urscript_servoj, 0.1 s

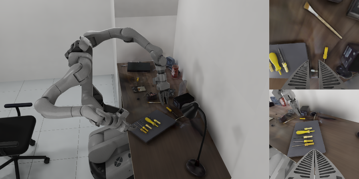R joints -150 -24 66 -141 32 -38 55, 287 -401 141, 66 35 -67, 47 -88 0, 0. L joints -19 6 124 -64 78 -45 21, 569 -99 89, 8 -37 -93, 89 45 -10, 26. Camera 122 -1543 1239, 12 82 -56, 99 -14 0
servoj([-2.6177, -0.4145, 1.1503, -2.4634, 0.5573, -0.6606, 0.9517]) # right
rq_move(255) # right
servoj([-0.3255, 0.0998, 2.1671, -1.1185, 1.3558, -0.7801, 0.3743]) # left
rq_move(199) # left

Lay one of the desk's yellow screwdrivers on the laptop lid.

servoj([-0.3602, 0.1304, 2.2128, -1.1355, 1.4631, -0.7536, 0.4108]) # left
rq_move(198) # left
